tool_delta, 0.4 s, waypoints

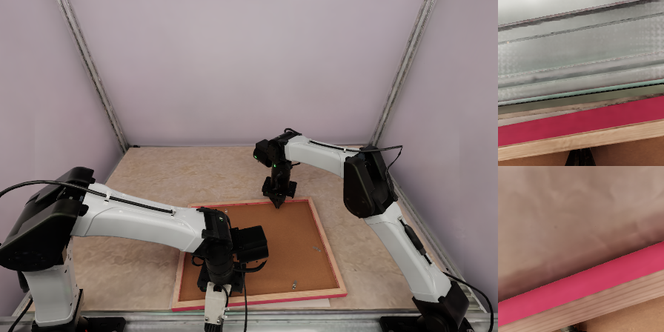R 94 622 545, 0 100 -2, 95 -1 -31, 0. L -63 620 263, 1 100 1, -99 1 14, 0. Camera 649, 0 64 77, 100 1 0

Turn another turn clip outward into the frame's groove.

R506496484499500505500 L505504484498502508500
